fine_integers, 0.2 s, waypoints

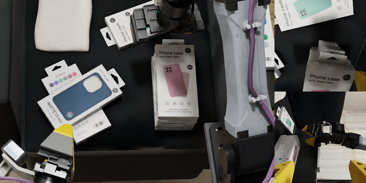R -277 334 222, 38 93 -1, -1 2 100, 67. L -55 589 135, 0 12 -99, 99 12 2, 92. Camera -276 10 1229, 13 37 -92, 99 -9 10
-27667,33401,22186,3728,20197,19882,6666,-5549,58868,13522,-20267,-22932,-1390,9218

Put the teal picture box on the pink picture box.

-27667,33401,22195,3734,20195,19888,6700,-7976,61043,13150,-17287,-25696,-790,9297
